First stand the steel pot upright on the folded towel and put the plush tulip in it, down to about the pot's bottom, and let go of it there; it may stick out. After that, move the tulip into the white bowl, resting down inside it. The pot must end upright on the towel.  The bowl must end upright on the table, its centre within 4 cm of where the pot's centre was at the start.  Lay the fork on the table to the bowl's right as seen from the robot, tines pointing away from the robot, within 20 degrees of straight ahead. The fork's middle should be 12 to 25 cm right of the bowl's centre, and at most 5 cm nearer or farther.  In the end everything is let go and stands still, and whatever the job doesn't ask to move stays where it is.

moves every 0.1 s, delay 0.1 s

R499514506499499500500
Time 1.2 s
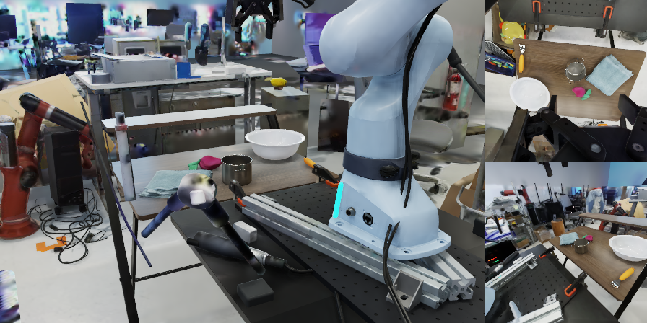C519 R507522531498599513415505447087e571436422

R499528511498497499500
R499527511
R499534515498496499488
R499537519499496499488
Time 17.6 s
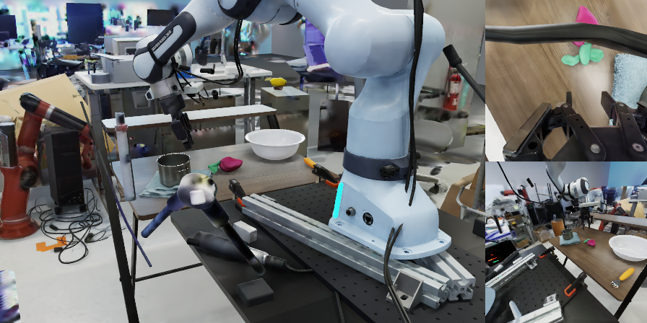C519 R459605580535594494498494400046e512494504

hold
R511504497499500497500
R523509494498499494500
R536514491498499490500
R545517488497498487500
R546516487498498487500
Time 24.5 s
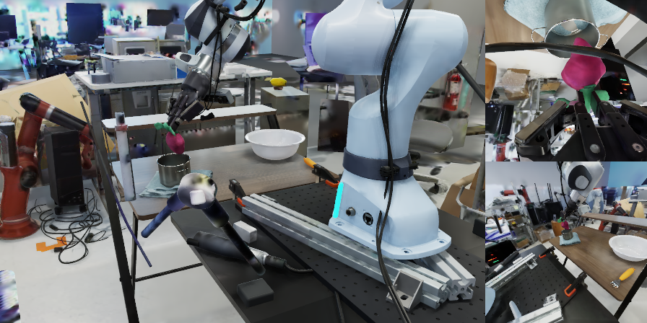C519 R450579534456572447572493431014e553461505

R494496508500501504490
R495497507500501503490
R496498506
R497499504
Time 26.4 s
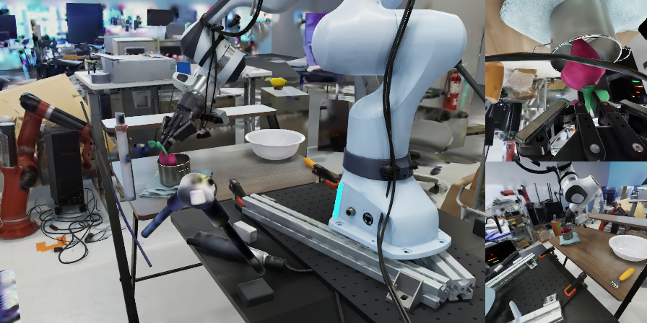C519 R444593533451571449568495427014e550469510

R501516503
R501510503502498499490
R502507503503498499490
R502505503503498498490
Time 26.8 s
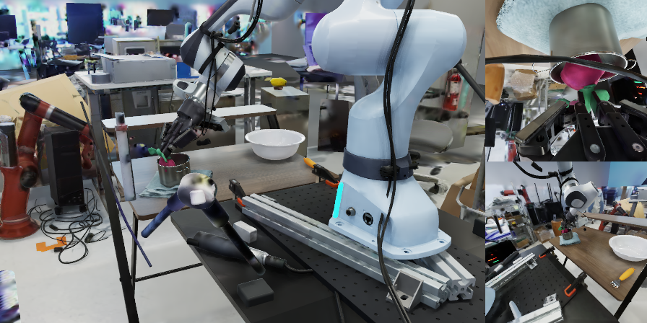C519 R444597533450570449567495426014e549472512

R503505502502498498490
R503505502502498498525
R504505502502498498525
R503504501501499498524
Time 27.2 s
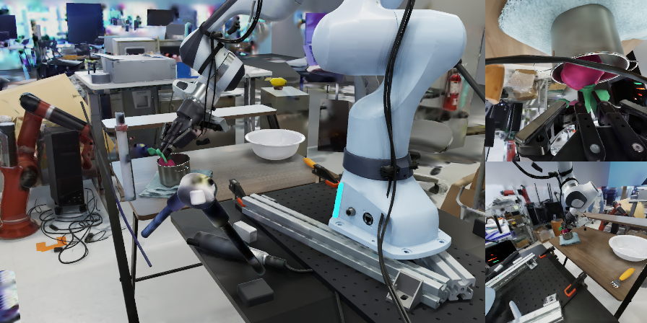C519 R444597533450571449568496427018e549473512

R502503501501500499515
R501502500500500499507
hold
hold
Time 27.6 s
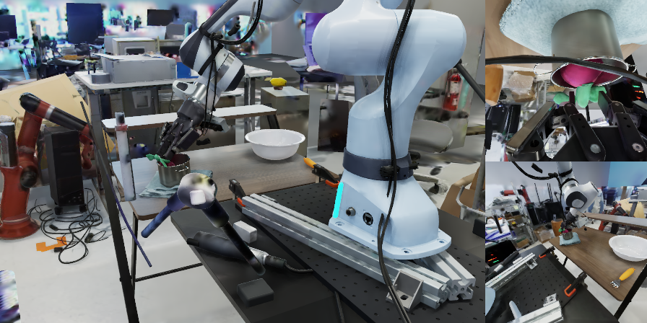C519 R445598533452572450569496428038e549473512

hold
hold
hold
hold
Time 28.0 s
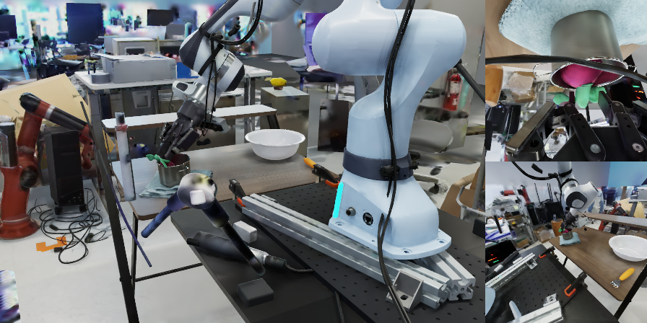C519 R445598533452572450569495428039e549473512

hold
R506486506
R511473511
R522470518502504494500
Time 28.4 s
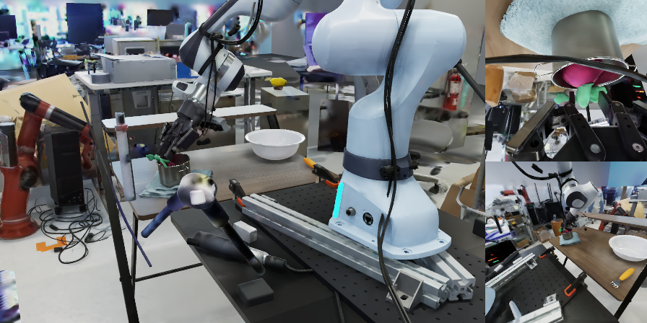C519 R444598534452572450568496427039e549472512

R532469522503507489500
R538477522505510483500
R541486518506512479500
R542494514506514478500
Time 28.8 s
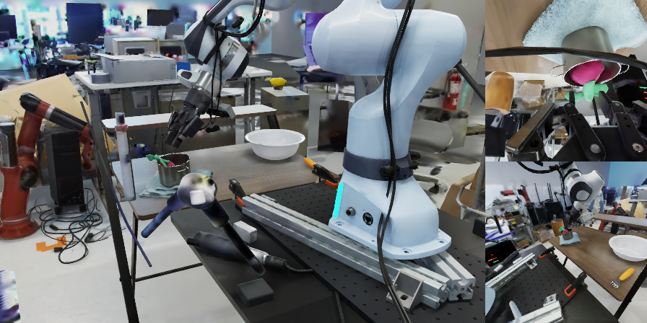C519 R450592543454578457561492421039e550467509

R540499513507515477500
R539501514509516478500
R539501516510517479500
R540500516511518480500
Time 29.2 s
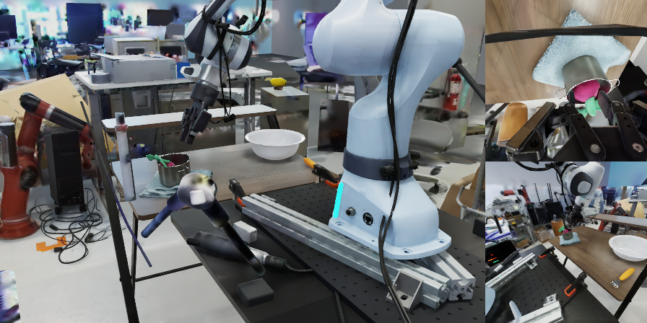C519 R460593550466589468546486413039e546461503

R541500516512519481500
R541500516512519482500
R540500515512519483500
R540500515513519484500
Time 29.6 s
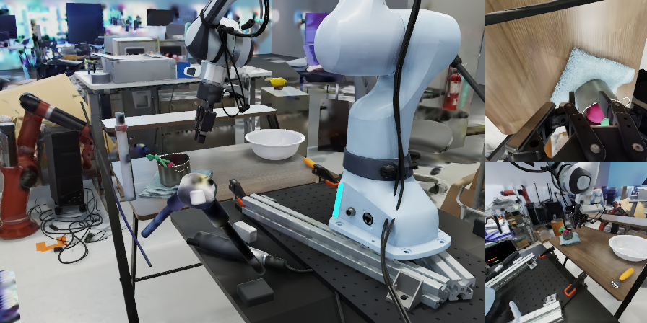C519 R469594558480597484527490404039e541457498

R539500515513520485500
R539500515514520486500
R539501514514520487500
R538501514515520488505
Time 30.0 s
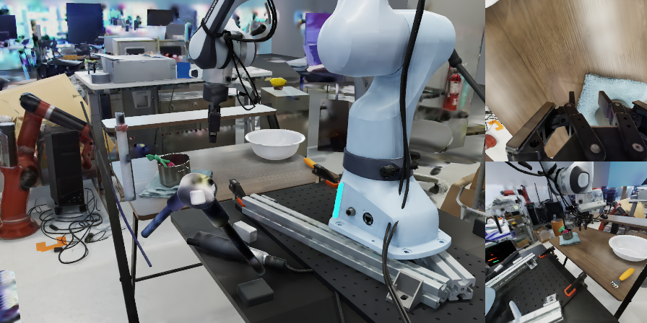C519 R478595566494600501507501400039e536455493

R538501514515520489505
R537501514515520491500
R537502514516520491500
R537503514516520492500
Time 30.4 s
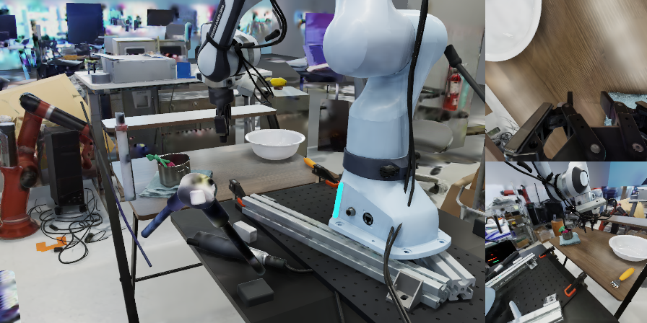C519 R488596573507598517489518402044e531455489

R537506514517520493500
R536509515517519494500
R536511516518518494500
R527511510512513496500
